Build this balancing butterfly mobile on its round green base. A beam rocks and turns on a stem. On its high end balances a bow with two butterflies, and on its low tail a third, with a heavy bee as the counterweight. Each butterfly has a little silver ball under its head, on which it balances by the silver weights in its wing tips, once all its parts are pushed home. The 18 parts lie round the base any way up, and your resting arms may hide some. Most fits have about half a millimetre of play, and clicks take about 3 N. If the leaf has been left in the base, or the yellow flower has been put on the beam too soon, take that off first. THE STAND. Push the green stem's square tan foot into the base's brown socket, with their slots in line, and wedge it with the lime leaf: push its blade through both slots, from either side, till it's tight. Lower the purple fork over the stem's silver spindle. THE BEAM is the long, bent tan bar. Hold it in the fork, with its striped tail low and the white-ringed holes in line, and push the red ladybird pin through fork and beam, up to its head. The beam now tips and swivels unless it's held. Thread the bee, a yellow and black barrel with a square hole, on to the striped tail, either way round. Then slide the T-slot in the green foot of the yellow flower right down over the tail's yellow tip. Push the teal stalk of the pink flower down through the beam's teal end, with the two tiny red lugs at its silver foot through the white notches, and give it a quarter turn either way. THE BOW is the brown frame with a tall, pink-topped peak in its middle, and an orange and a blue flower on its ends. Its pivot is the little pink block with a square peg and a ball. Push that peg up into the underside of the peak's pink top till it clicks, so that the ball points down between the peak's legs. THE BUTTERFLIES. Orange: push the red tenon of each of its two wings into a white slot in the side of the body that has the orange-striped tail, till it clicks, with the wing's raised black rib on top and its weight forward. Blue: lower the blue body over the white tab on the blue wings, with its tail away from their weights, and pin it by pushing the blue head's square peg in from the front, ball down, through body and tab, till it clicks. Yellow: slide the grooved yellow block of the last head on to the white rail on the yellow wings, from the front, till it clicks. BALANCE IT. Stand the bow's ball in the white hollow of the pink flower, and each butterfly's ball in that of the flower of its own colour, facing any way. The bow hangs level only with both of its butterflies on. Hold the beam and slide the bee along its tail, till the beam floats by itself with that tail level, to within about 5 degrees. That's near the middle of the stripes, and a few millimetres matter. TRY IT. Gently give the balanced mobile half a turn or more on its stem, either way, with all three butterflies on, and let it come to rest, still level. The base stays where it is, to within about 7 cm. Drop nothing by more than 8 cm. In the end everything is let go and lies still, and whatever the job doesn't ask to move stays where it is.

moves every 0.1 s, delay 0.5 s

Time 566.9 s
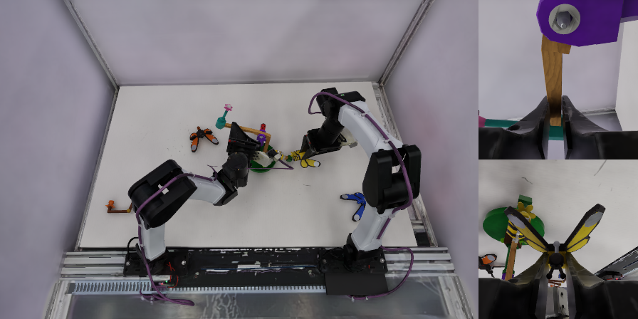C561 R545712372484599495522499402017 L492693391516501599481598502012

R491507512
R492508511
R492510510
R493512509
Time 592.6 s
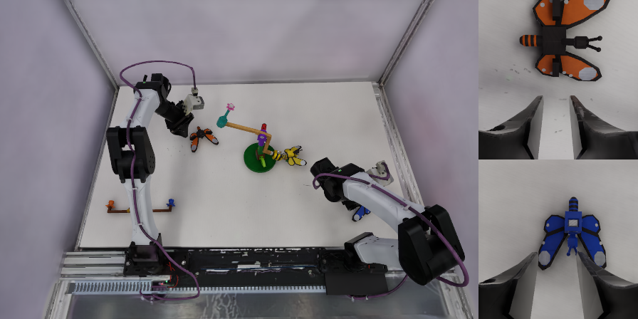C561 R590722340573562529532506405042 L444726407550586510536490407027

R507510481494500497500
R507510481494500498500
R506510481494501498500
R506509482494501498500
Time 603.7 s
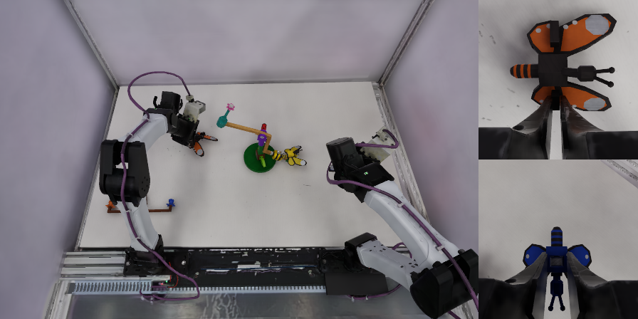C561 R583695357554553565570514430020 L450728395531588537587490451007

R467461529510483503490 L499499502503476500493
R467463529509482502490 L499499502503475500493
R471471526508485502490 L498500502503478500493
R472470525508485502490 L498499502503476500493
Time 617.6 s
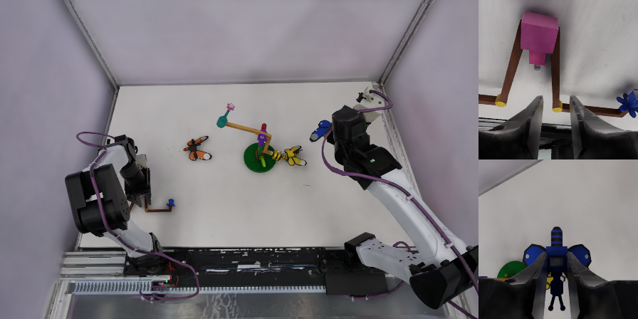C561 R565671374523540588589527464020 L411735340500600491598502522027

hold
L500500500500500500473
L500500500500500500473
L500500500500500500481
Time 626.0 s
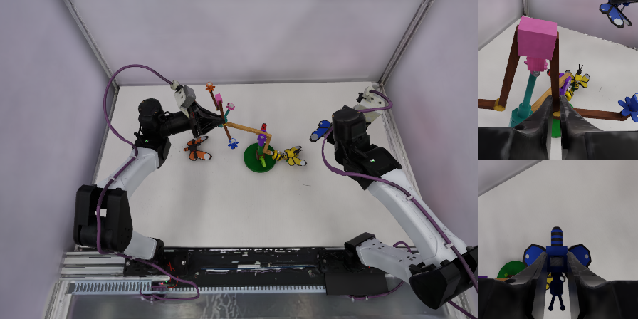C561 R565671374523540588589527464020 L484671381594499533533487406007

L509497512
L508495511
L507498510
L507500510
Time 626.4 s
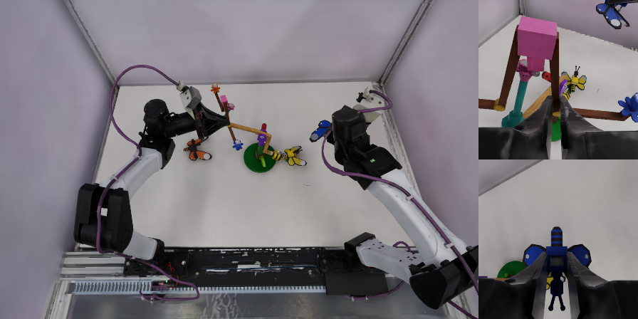C561 R565671374523540588589527464020 L488672381594500533532485407007

L506499508
L505498507
L504496506
L504496505
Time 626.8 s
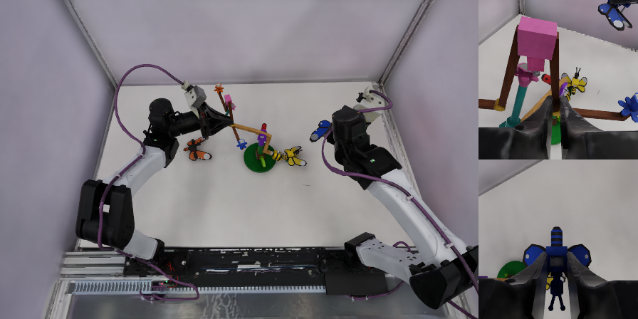C561 R565671374523540588589527464021 L490672382594500534533485407007

L504496505
L504496504
L503496502
L502496500
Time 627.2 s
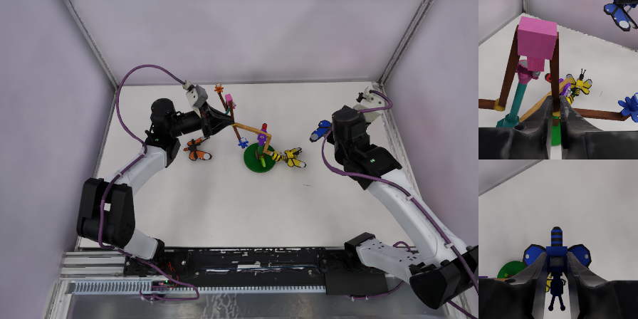C561 R565671374523540588589527464020 L490673383594501535535485408007

L502496499
L501496499
L501496499
L501497499
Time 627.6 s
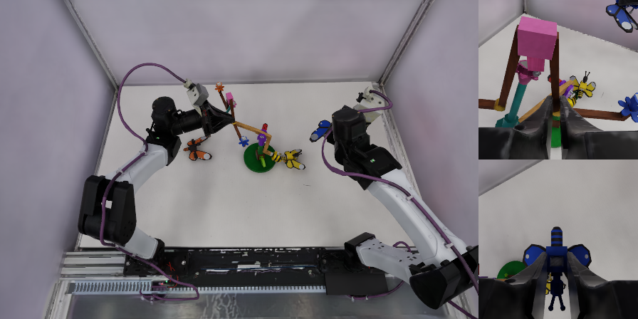C561 R565671374523540588589527464021 L491673384594501535535485408007

hold
hold
hold
hold
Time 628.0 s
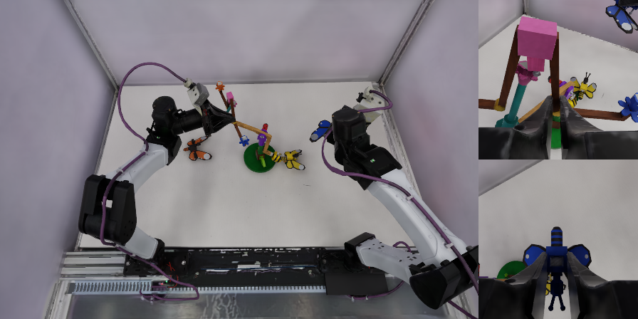C561 R565671374523540588589527464020 L491672384594500535535486407007

L497500499
L495500499
L492499499
L490499499
L488495500
L487492500
L488486502
L489483504
L489488504498497501494
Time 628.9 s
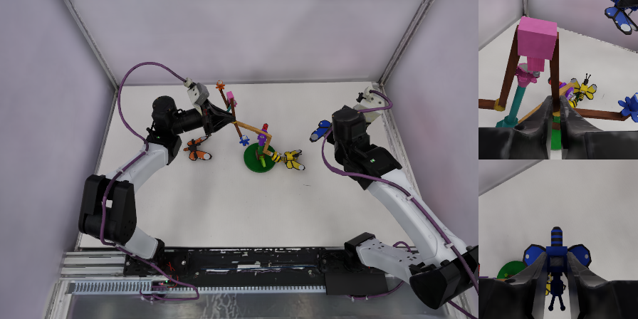C561 R565671374523540588589527464020 L491672384594500534534486407007

L489495503497496501494
L489502502495496501494
L488502502496496501494
L488501502497496501494
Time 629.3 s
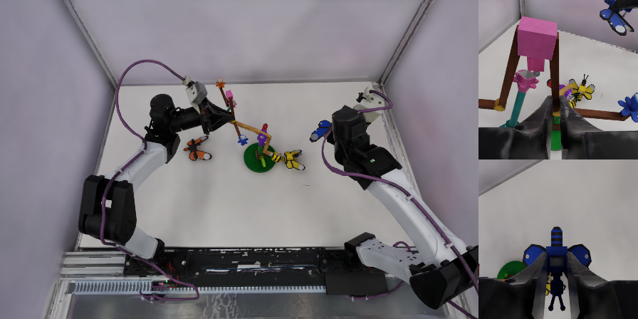C561 R565671374523540588589527464020 L491668384595498531531489406007

L488501502497496501494
L490500502498496500494
L494500501
L498502501
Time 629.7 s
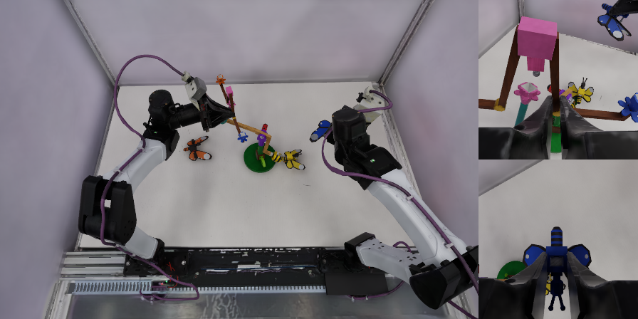C561 R565671374523540588589527464020 L491667384595499531531487406007

L499505501
L499506501
L499506501
L499506501
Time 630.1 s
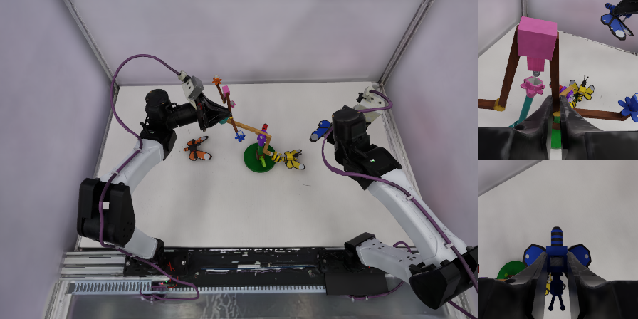C561 R565671374523540588589527464020 L488666385594499533533487406007

L500505501
L500503501
hold
hold
hold
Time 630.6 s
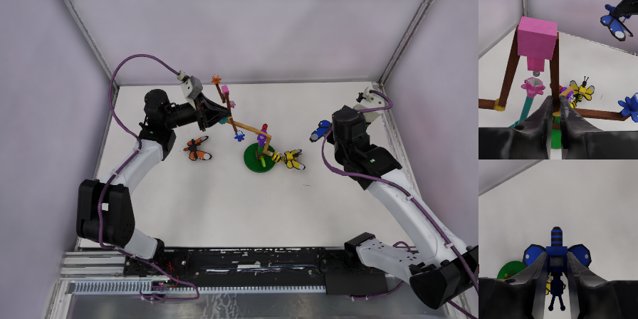C561 R565671374523540588589527464020 L488667384594500534533487407007

hold
hold
L502500501
L505500501
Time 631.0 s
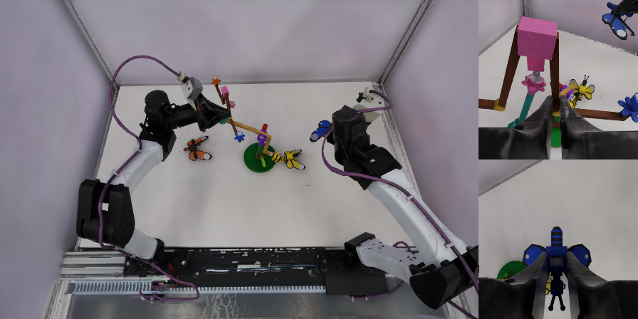C561 R565671374523540588589527464021 L488667385594500534534486407007

L507501501
L509501501
L510502502
L512504502
L511504501
L509504502
L507502501
L506502501
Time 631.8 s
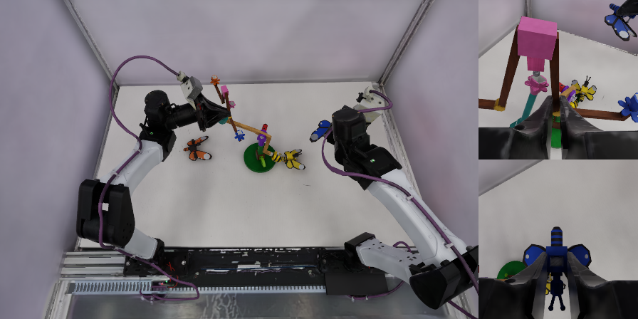C561 R565671374523540588589527464021 L488667385593500536535486408007

L507502501
L506502501
L506501501
L504499501
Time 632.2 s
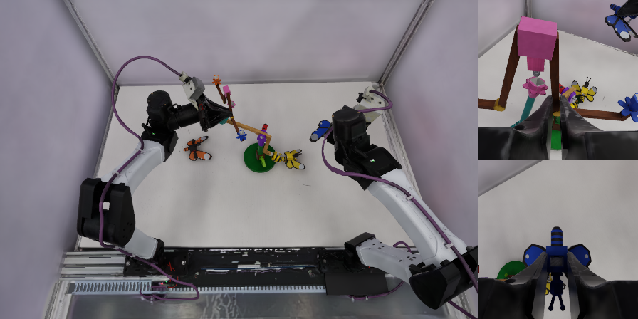C561 R565671374523540588589527464021 L489668385593500536535486408007

L502496500
L501495500
L500494501
L500495501
L500495501
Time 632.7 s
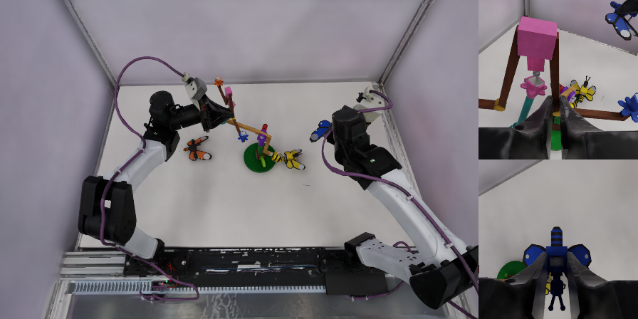C561 R565671374523540588589527464021 L491669385594501535534485407007

hold
hold
hold
hold
L500501499
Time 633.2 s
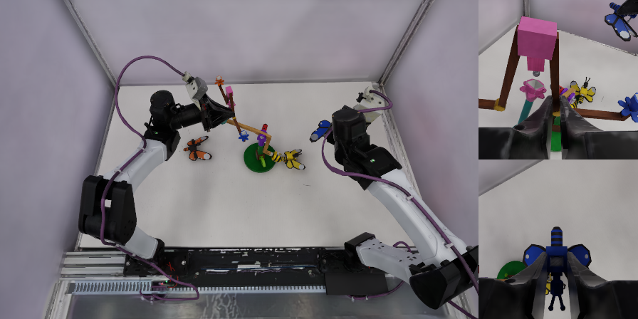C561 R565671374523540588589527464021 L491668386594500535534486407007

L500501497
L501503497
L501505497
L501508497
L501511497
L502515498
L503519499
L502520499497500501494
L501519499497500501494
L499517498497500501494
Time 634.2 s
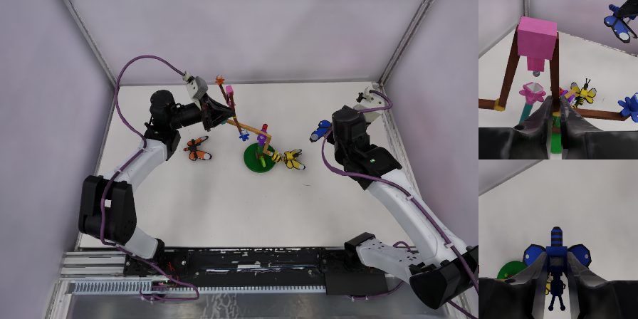C561 R565671374523540588589527464021 L491667386594499535534487407007

L499515498497500501494
L499515498497500501494
L499516498496500501494
L499514498497500501494
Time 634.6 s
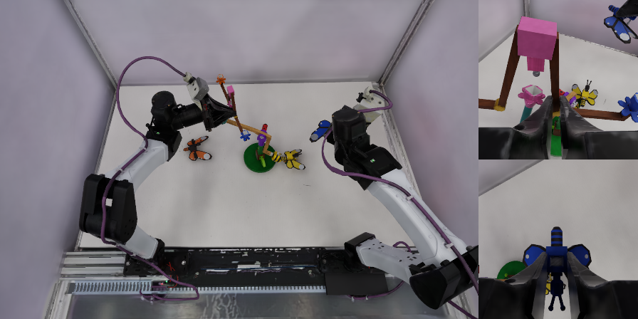C561 R565671374523540588589527464021 L492668386594498534534488407007

L500509499
L500503499
hold
hold
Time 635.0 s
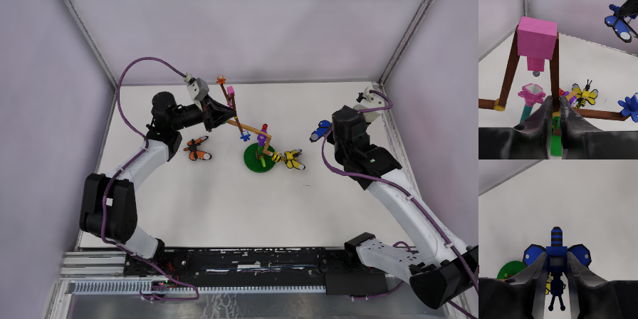C561 R565671374523540588589527464021 L492670386594499534534487407007

hold
L501501501
L501503502
L501505502
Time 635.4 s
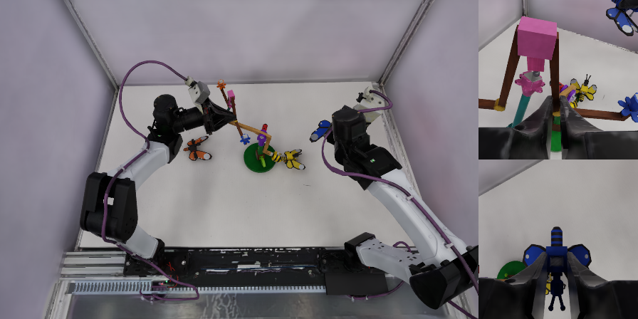C561 R565671374523540588589527464021 L492672385594500534534486407007

L501507502
L501507501
L501504501
hold
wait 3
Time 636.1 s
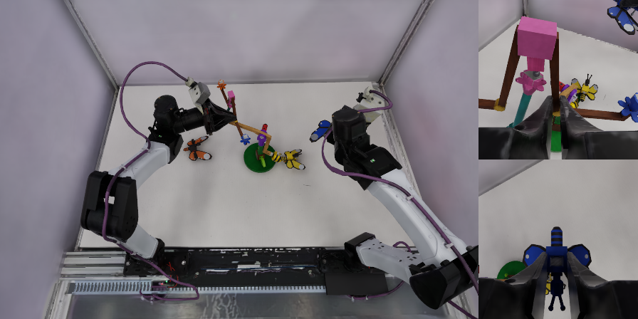C561 R565671374523540588589527464021 L492674386594500534534486407007

hold
hold
hold
hold
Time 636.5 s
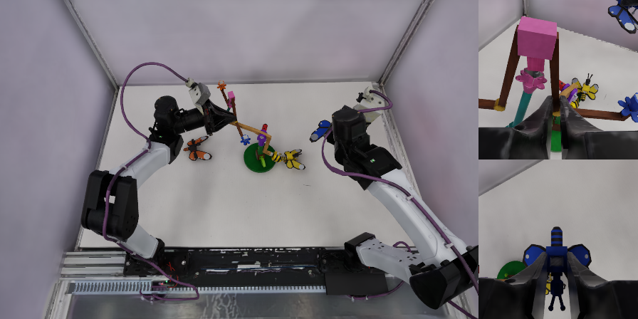C561 R565671374523540588589527464021 L492674386594500534534486407007

hold
hold
L500501501
L500501500500500500514
L500501500500500500512
L500500500500500500511
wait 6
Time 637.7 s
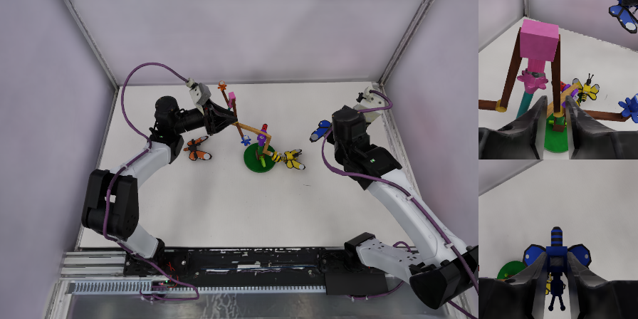C561 R565671374523540588589527464021 L492675386594500534534486407019

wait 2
L489501496
L478500493
L465501488500500502515
L455496483502499502515
L459490481504501502511
L463495478504501506500
L465503479502501509500
L463513480500500512500
L462517481499500513500
L465520482498501514500
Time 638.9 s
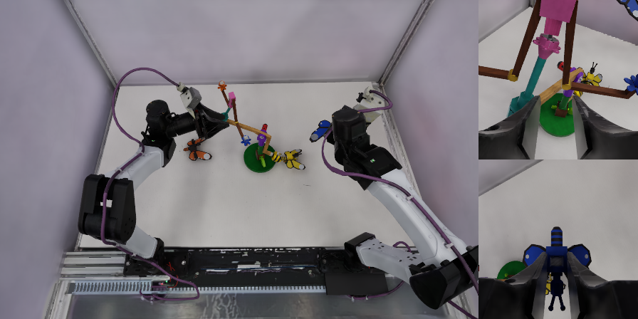C561 R565671374523540588589527464021 L481677384592502539539485409033

L467520482498502513500
L468516484499503513500
L469510486501504512500
L470508488501506511500
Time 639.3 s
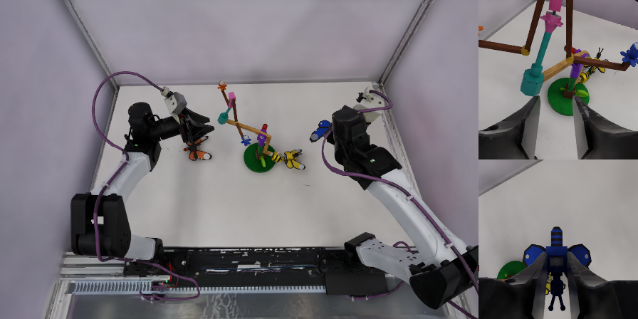C561 R565671374523540588589527464021 L469679381590511542543492410033

L471510489501507510500
L471515490499508509500
L472519491497508507500
L473520492497509506500
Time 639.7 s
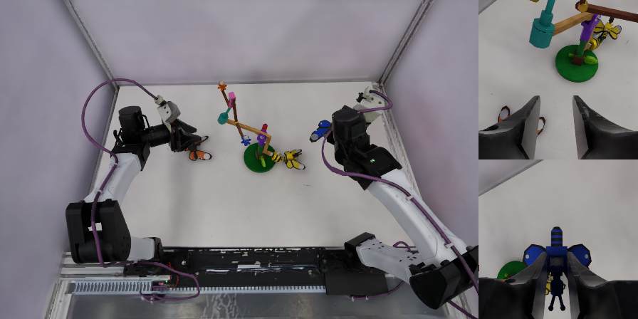C561 R565671374523540588589527464021 L460687379587524544546494411033

L473519495498510505500
L472521499498510504500
L472523502499511503500
L481514499499508501500
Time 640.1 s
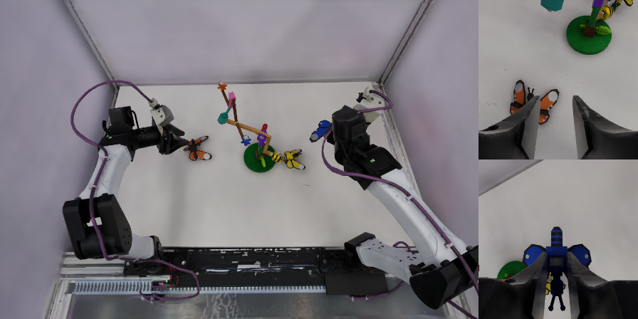C561 R565671374523540588589527464021 L449694378584537540543500410033

L482515502500508500500
L482515505500508499500
L481513510500508499500
L480520513499507497500
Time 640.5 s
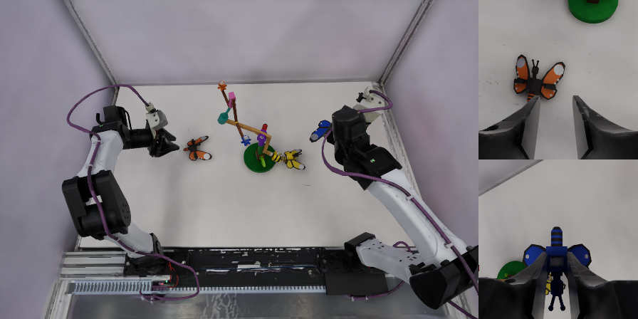C561 R565671374523540588589527464021 L440703381584544532536501407033

L482521512499507496500
L484517513500507495500
L492516511500505494500
L500512507499503494500
